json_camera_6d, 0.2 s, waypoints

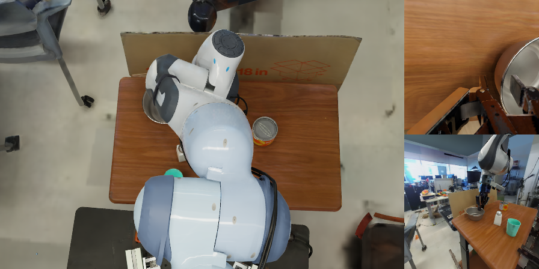R -39 -85 1322, -27 29 92, -96 -2 -27, 33. Camera 1291, 0 -28 -96
{"arm": {"position": [-0.039, -0.085, 1.322], "rotation": [0.061, 0.958, -0.281, -0.961, -0.019, -0.275], "gripper": 0.033}}

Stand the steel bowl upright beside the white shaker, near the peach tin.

{"arm": {"position": [-0.042, -0.087, 1.327], "rotation": [0.061, 0.958, -0.279, -0.961, -0.019, -0.276], "gripper": 0.033}}
